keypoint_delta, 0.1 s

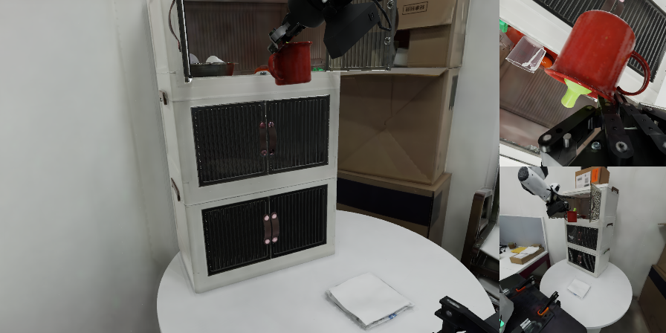R 55 -46 701, -40 44 80, -68 45 -58, 8. Camera 591, -1 29 96, 100 5 0

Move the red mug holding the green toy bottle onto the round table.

R514541498481497493492489501
